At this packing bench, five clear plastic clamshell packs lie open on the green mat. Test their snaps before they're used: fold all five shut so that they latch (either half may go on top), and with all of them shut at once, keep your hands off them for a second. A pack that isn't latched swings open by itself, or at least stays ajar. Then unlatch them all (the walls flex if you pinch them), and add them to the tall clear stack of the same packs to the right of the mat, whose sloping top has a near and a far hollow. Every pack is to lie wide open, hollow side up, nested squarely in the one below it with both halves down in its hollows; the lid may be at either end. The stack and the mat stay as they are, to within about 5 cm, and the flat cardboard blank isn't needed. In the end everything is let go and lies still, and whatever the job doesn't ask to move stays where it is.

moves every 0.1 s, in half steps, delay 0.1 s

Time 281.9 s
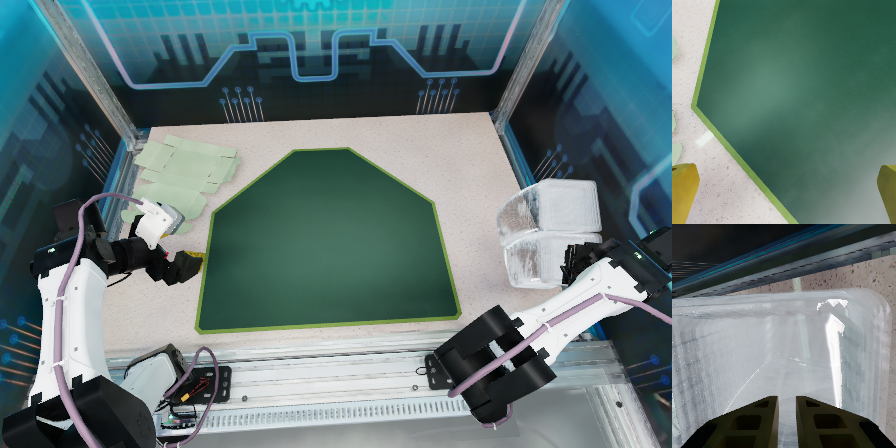C559 R624663325522582554491556418008 L434662337551565557575499434092

R487414485500490502500
R472416498494488508500
R468414504489490509500
R466420504486492507540
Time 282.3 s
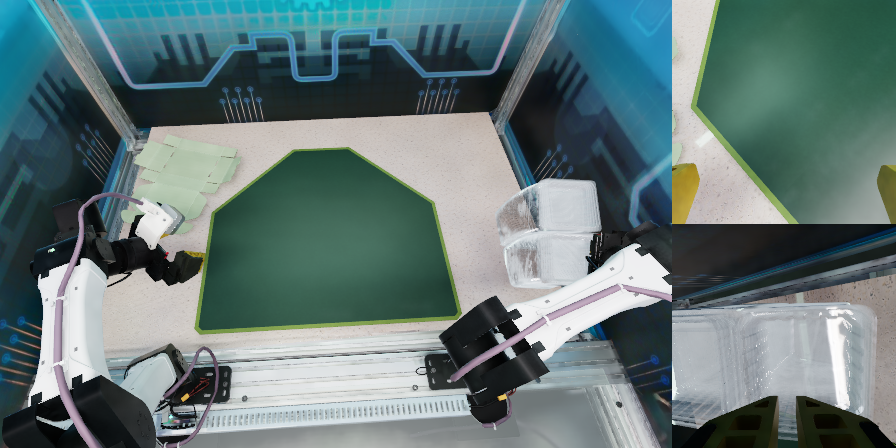C559 R626648323524581553494556418008 L434662337551565557575499434092

R466434500483496509540
R473468490485502511540
R481492487487504511540
R485506485491504509536
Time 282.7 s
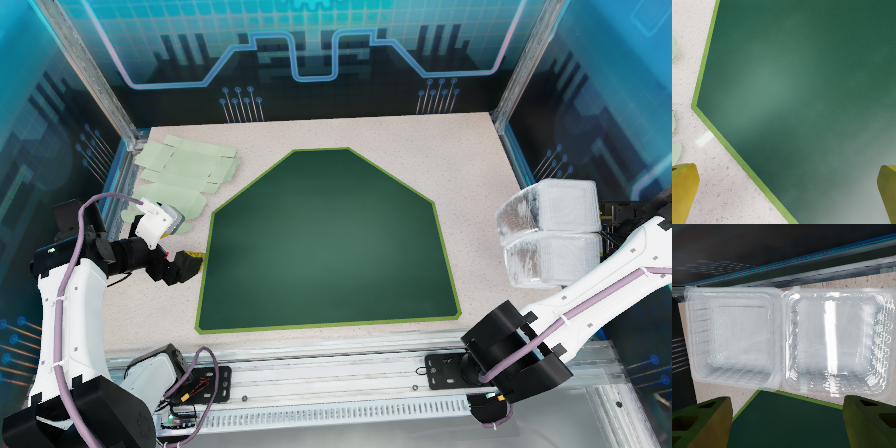C559 R623636326521583551498553415066 L434662337551565557575499434092

R489504489494504506517
R492498494
R494498496
R496496496
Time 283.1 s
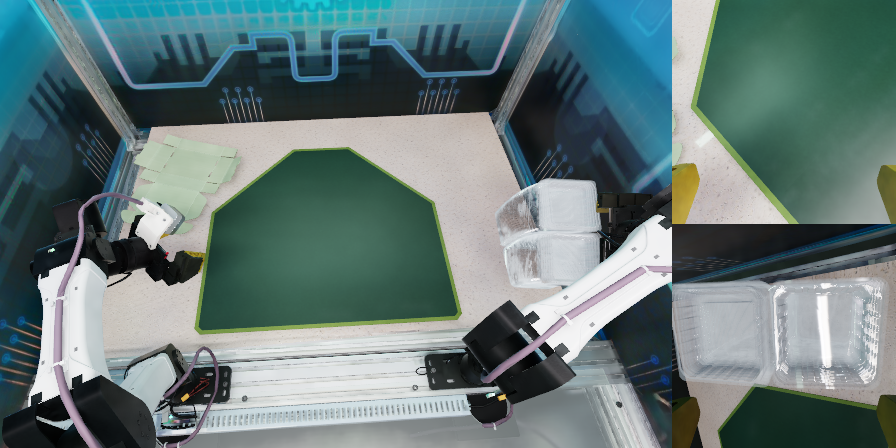C559 R621637325520585548495550414092 L434662337551565557575499434092

R496496498
R498496498
hold
hold
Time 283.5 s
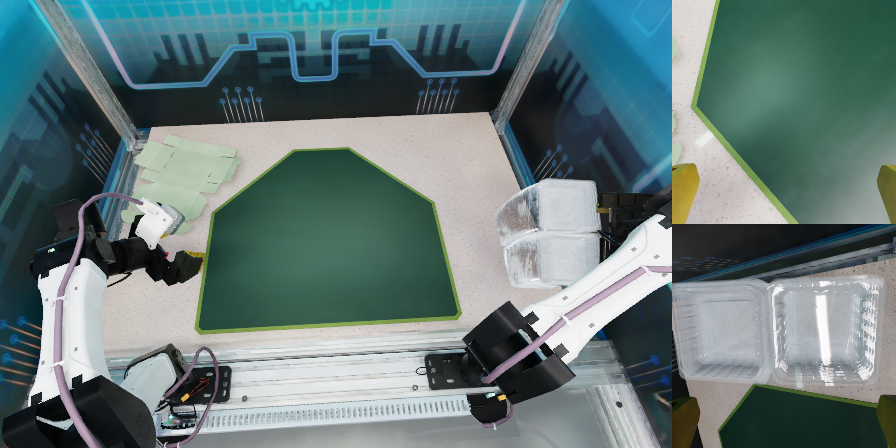C559 R621637324520586548494550413092 L434662337551565557575499434092

hold
hold
hold
hold
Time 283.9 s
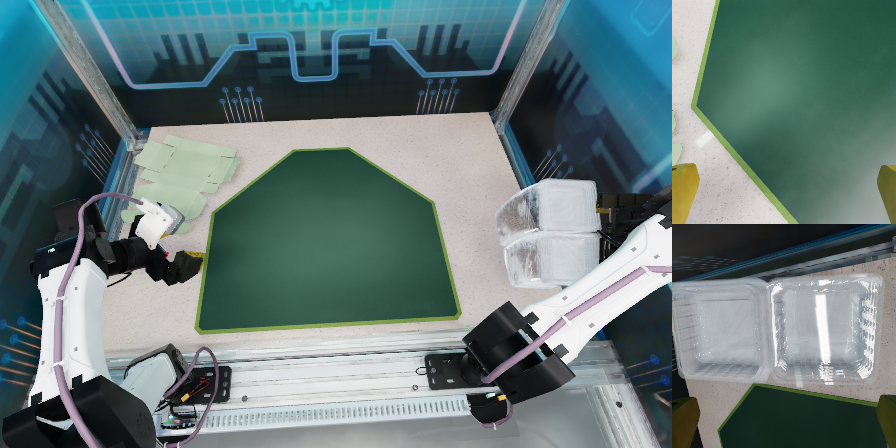C559 R621637324520586548494550413092 L434662337551565557575499434092

hold
hold
hold
hold
